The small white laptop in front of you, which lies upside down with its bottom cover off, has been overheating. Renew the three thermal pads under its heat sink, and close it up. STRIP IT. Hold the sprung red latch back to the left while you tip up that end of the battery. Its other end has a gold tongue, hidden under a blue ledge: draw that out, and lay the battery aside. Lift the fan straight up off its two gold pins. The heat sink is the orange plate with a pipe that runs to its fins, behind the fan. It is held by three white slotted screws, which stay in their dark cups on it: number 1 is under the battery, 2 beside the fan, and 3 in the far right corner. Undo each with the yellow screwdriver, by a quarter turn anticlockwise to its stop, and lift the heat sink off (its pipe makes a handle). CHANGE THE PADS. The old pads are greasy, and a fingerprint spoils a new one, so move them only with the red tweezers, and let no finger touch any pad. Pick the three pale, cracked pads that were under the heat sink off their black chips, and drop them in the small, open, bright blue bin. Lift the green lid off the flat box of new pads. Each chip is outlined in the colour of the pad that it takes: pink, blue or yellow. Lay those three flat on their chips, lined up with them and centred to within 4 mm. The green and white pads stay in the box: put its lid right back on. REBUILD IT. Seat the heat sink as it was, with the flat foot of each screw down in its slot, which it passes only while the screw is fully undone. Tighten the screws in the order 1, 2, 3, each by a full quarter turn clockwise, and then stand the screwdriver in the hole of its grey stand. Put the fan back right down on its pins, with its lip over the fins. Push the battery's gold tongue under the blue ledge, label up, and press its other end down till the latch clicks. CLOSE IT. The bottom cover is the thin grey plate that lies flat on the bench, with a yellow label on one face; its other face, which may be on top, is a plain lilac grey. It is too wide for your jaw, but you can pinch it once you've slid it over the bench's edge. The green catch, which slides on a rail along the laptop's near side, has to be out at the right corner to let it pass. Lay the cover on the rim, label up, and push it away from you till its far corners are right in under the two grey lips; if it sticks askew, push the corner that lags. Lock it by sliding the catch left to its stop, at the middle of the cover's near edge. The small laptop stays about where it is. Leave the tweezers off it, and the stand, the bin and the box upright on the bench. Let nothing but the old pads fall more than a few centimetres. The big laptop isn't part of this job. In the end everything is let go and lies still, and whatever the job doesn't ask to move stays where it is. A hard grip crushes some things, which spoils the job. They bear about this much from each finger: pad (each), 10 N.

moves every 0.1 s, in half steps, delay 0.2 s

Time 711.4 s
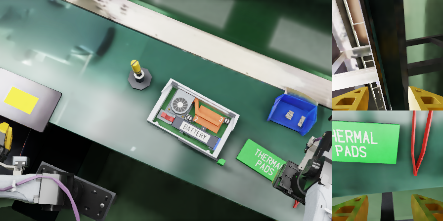C577 R572744256500600500587500452040 L392768298541511591483598495036

L504492500499494470500
L503492501498496479500
L502492499499498485500
L502492499500500494500
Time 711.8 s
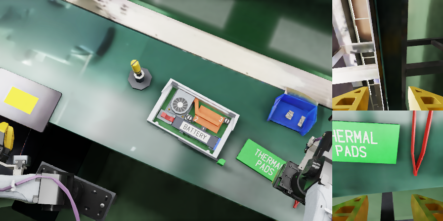C577 R572744256500600500587500452040 L393768298539507592494600495036

L502496499
hold
hold
hold
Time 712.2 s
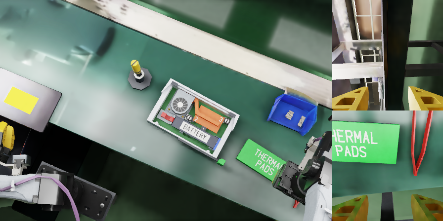C577 R572744256500600500587500452040 L393767298538506592498600494036

hold
L505502507
L510500515501502504500
L512500521
L515502527
L515504528502500506500
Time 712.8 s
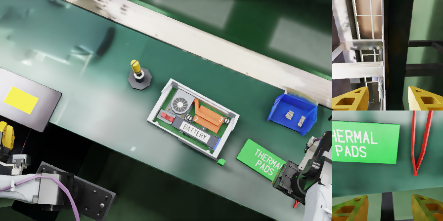C577 R572744256500600500587500452040 L393767299538506592498600494036

L513504527502500506500
L509506524501500508500
L509506522501498508500
L506506517501498508500
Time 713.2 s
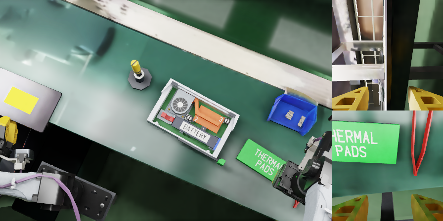C577 R572744256500600500587500452040 L395766303539505592500600495036

L502504512502500510500
L498502507502500510500
L500502506502500510500
L502502506502500510500
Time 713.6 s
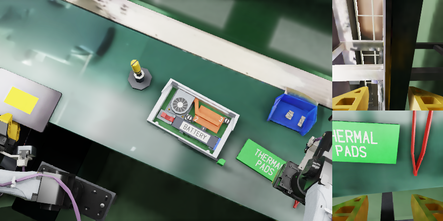C577 R572744256500600500587500452040 L396767304539504592501600495036

L502502506502500510500
L500502504502502510500
L499498503500502506500
L498496501
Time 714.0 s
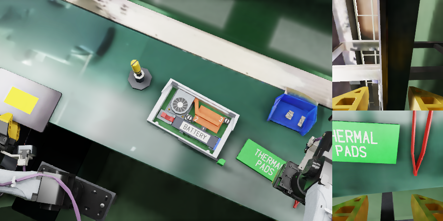C577 R572744256500600500587500452040 L396768305538505592498600495036

L498496501
hold
hold
hold
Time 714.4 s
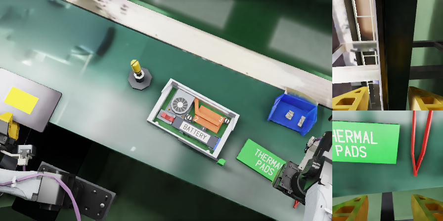C577 R572744256500600500587500452040 L395767305538506592496600495036

hold
L502500499500500500464
L502500499500500500464
L500500500500500500487
L502508499500502504495
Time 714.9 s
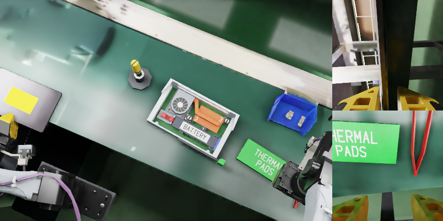C577 R572744256500600500587500452040 L395766305538505592498600495006

L502508499500502504495
L502508499500502504495
L502508499
L502508499
L502498499
L502488499
L502478499
L502468499
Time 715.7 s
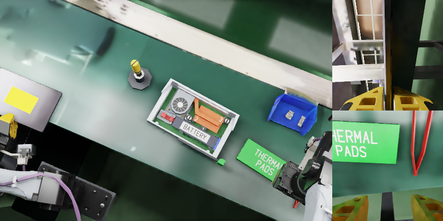C577 R572744256500600500587500452040 L396766305538505592498600495006

L502462499
L501456497
L504454499
L504456499499500492495
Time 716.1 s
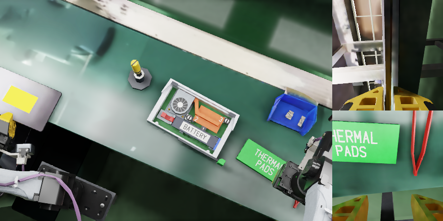C577 R572744256500600500587500452040 L395763305538507592493600496005

L506462498499500487495
L506470498499500485495
L506472498498500484495
L506474498499500485495
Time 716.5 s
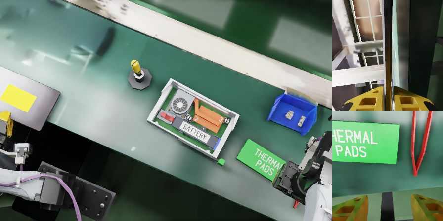C577 R572744256500600500587500452040 L395760305538508592490599496005

L504474499499500485495
L504474499499500485495
L504476499499500487495
L504480499498500490495
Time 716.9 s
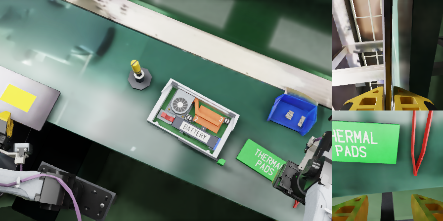C577 R572744256500600500587500452040 L395760305538507592492600496005

L502484499499500492495
L502490499500500494495
L500496500
hold
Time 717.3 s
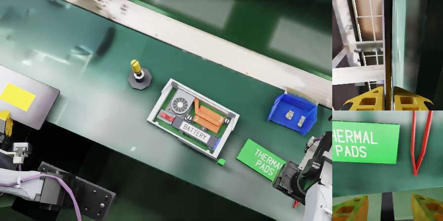C577 R572744256500600500587500452040 L396757305538506592495600496005

hold
L499504498
L499504498
L498504501
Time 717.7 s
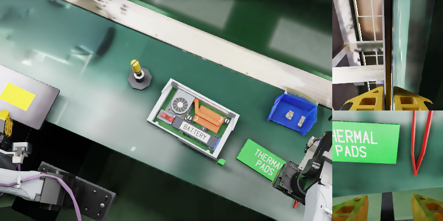C577 R572744256500600500587500452040 L396757305538506592496600496005

L500504500
L500504500
L500504500
L498504501
L497488499497500497495
L496474500495500493495
L497442499491500493495
L498412501489500494495
L504400500491500504495
L511406500494500507495
L526426501498508516495
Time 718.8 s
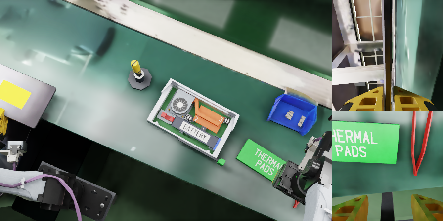C577 R572744256500600500587500452040 L394747305538509592491599493005

L534438506499514524495
L550446513504524537495
L562450517507530547495
L573456517510536554495
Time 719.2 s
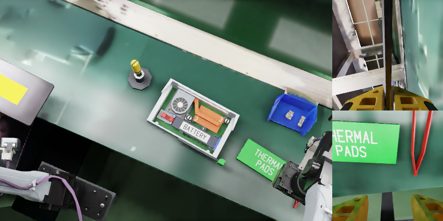C577 R572744256500600500587500452040 L398736306542516589476597495005

L577462515513542561495
L580468512518546568495
L579476510524550572495
L579484506528554573495
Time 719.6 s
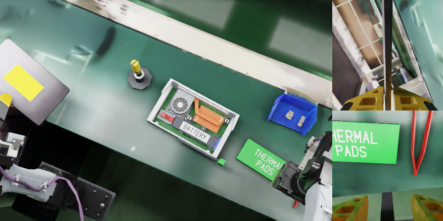C577 R572744256500600500587500452040 L410728308556526579450586507005

L577490505531556576495
L573494500536556576495
L568496499540558577495
L563498497544560575495
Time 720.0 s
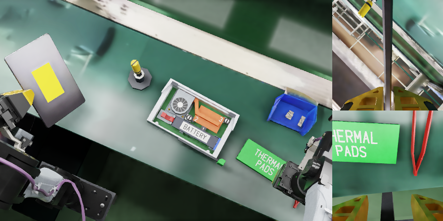C577 R572744256500600500587500452040 L425725309567539563431563535005

L561500498546562574495
L558502495552566574495
L555502494557568575495
L551502493560572573495
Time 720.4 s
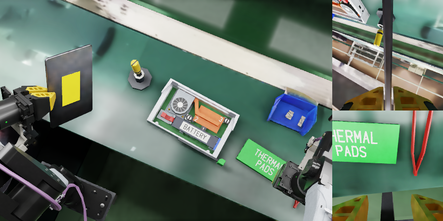C577 R572744256500600500587500452040 L438723306571553546433530568005

L547502493565574574495
L541500495570576571495
L538498498574578570495
L533496502580580568495
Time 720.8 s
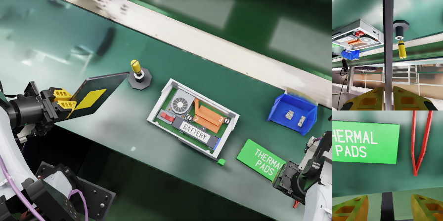C577 R572744256500600500587500452040 L449723301567567532462493592005

L532494505584584568495
L530488510590586566495
L527482515595588564495
L528474522601590562495
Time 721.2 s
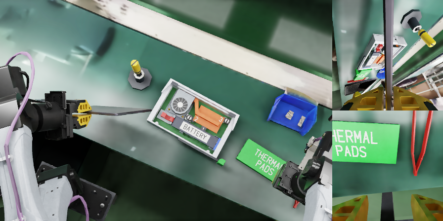C577 R572744256500600500587500452040 L457723294558577525513461591005

L527468526607590560495
L529458532612592557495
L531450537617592553495
L534438545621588548495
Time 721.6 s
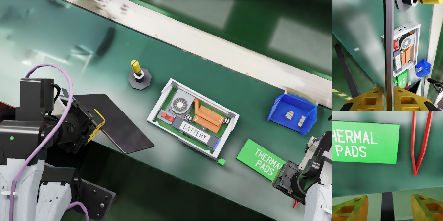C577 R572744256500600500587500452040 L463721288550582528565444551005

L538428549623584540495
L543422556621576535495
L546414559618570527495
L550412562611560521495
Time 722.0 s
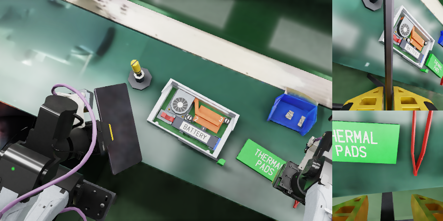C577 R572744256500600500587500452040 L467718284548579538588454486005

L552408563606552515495
L558410566601546511495
L562412566595542508495
L570416565593538509495
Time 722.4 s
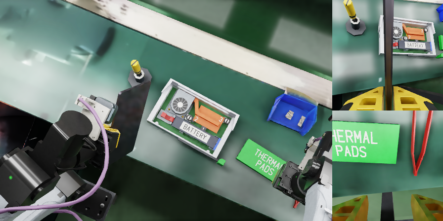C577 R572744256500600500587500452040 L471716285550573546580482442005

L578420564592538512495
L586428561591536514495
L590434560589532515495
L592438550589530515495
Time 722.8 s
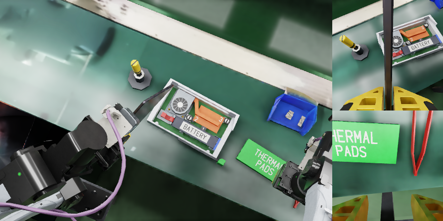C577 R572744256500600500587500452040 L478716288550568553560517422005

L594440543587526514495
L595444534586524512495
L593448529583522511495
L590454517583520509495
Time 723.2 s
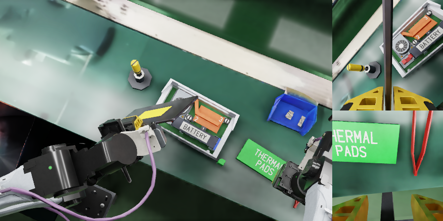C577 R572744256500600500587500452040 L488720289547563561530554421005

L586458507580518508495
L580464497577514505495
L574468491574512502495
L564472488567508496495
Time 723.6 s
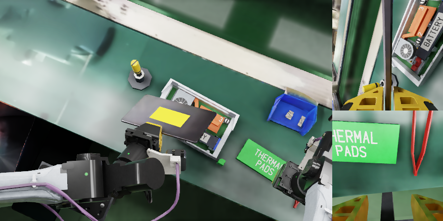C577 R572744256500600500587500452040 L497728287545555571495580441005

L557476487560504490495
L548482490547498482495
L542486492536496476495
L538494498523492465495
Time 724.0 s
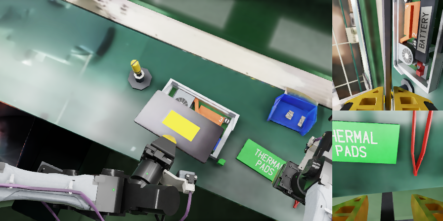C577 R572744256500600500587500452040 L503736282545543578471590468005

L535504502515492460495
L531506503509492456495
L530502501505492453495
L530488501505492451495
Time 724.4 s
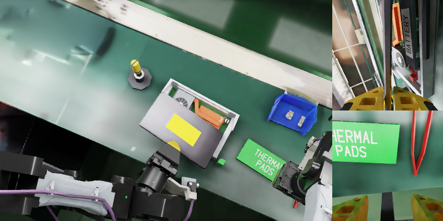C577 R572744256500600500587500452040 L503745282544539581465590476005

L525490499502494456495
L521488498500496461495
L518488497498496467495
L520482497497498471495
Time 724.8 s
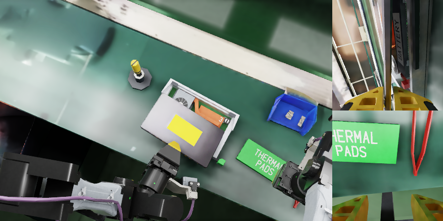C577 R572744256500600500587500452040 L504750283544532584473594478005

L518480495498500473495
L518480495496500474495
L518478495496500474495
L518478495497500475495
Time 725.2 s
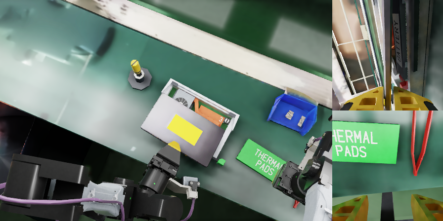C577 R572744256500600500587500452040 L505751283544531584475594478005

L518478495497500475495
L518478495497500475495
L518478495497500475495
L519476495498500477495
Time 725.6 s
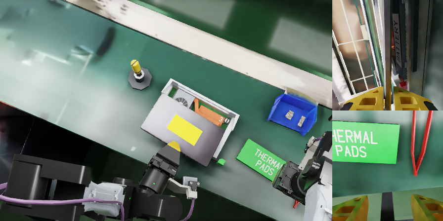C577 R572744256500600500587500452040 L504751283545531584476594478005

L520476497498500477495
L520476497497500480495
L520476497496498478495
L520476497497498480495
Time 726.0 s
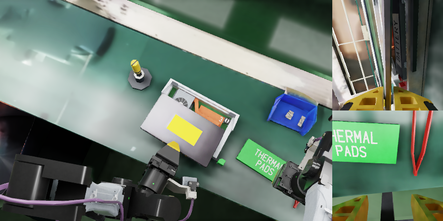C577 R572744256500600500587500452040 L504751283545530584476595479005

L519476495497498480495
L514480497498498484495
L511486500498498488495
L501494504
